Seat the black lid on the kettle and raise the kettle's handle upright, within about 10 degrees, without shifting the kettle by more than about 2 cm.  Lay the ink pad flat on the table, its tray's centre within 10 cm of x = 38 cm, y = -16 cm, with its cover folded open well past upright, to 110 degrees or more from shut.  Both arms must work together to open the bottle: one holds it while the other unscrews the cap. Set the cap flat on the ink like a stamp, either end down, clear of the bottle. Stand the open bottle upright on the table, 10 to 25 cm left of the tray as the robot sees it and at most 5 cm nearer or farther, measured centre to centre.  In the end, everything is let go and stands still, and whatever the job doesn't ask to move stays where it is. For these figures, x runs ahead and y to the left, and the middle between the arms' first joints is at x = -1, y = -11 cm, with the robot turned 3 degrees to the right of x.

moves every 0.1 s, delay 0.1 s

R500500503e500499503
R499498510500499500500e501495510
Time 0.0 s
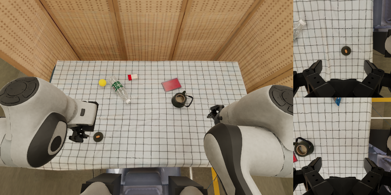C568 R562643275501600501495501400085e554559157 L437643279501600499495499400085e429559162

R499497521500498500500e502490522
R497497532499496500500e503485536
R496499542499495500500e503484546
R495502550500495500500e503485555
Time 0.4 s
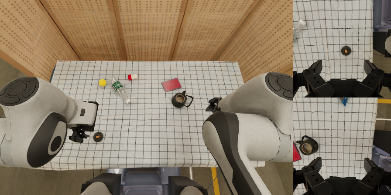C568 R562642285501600501499501400085e555555167 L437643279501600499495499400085e429559162

R493506557500495500500e503488562
R491512562499494500500e502492569
R489518567499493500500e501498575
R488525570499493500500e500505577
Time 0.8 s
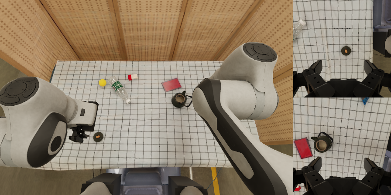C568 R559646308501600501507500400085e556551192 L437643279501600499495499400085e429559162

R487533568500493500500e498512576
R485540567500493500500e496520575
R484546563500493501500e495526571
R483550558499493501500e494532567
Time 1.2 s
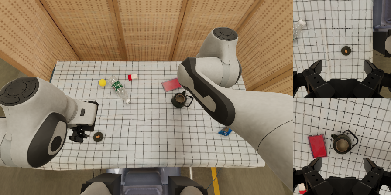C568 R553661336501600501518500402085e555557222 L437643279501600499495499400085e429559162

R484552551499493500500e494536560
R485552544500494500500e493537552
R485549537500495500500e493536543
R487544529500495500500e493534535
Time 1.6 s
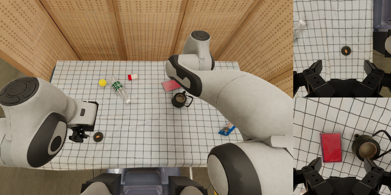C568 R546683355500600500527500404085e552571246 L437643279501600499495499400085e429559162

R490537522500496500500e495529527
R492528516e496522519
R496516509500498500500e498513510
R498505504e499505504
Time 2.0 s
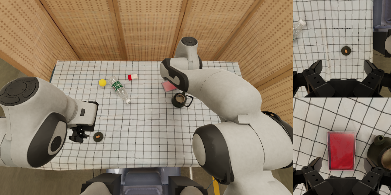C568 R542697363500600500532500405085e551581256 L437643279501600499495499400085e429559162

hold
hold
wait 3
R498514499
R497525499500501500500
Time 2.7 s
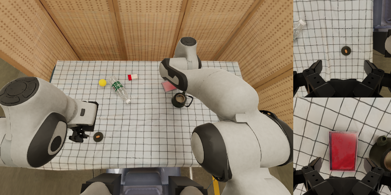C568 R542698364500600500533500406085e550583257 L437643279501600499495499400085e429559162

R496531500
R498517501
R499509502
R500509502
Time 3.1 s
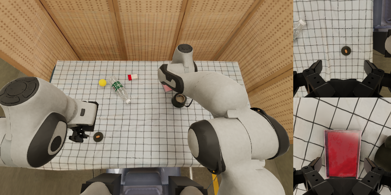C568 R541708363500600500532500405085e550587260 L437643279501600499495499400085e429559162

R500515500
R500513502
R500507502
R500505502
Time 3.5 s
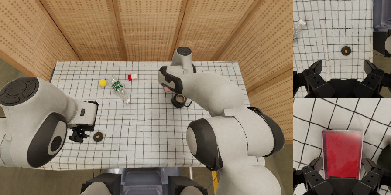C568 R541712363500600500532499405085e550589261 L437643279501600499495499400085e429559162

R500506501
R500508501
R500507501
R500506502
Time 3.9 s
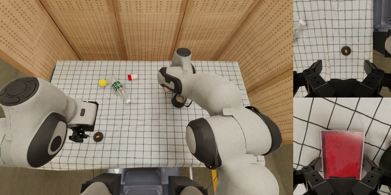C568 R541714363500600500532499405085e549590262 L437643279501600499495499400085e429559162

R500503502
R500501502
hold
hold
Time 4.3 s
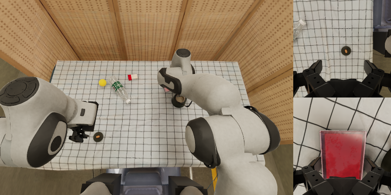C568 R541716363500600500532500405085e549591263 L437643279501600499495499400085e429559162

R500500501500501500483
R500500501500501500483
R500500500500500500486
R500501500500500500489
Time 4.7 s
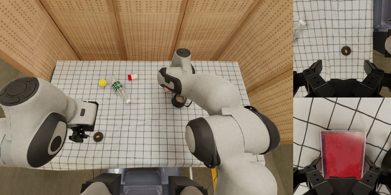C568 R541715364500600500531500405080e549591262 L437643279501600499495499400085e429559162

R500501500500500500489
R500501500500500500489
R500481500
R500461500
R500445499
R500445497
